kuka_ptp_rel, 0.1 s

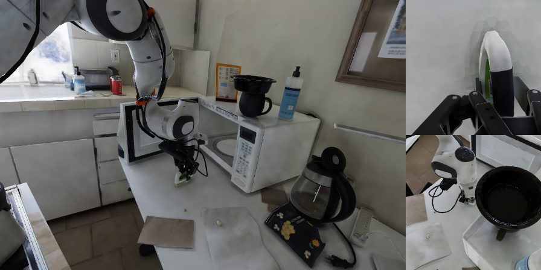R joints -7 45 8 -111 -15 157 11, 605 19 26, 2 0 -100, -2 100 0, 42. Camera 66 -518 540, 71 60 -38, 67 -74 9

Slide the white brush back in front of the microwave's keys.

PTP_REL {A1 1.25, A2 0.22, A3 0.13, A4 0.31, A5 -0.25, A6 -0.13, A7 0.16}
GRIP(42.8)
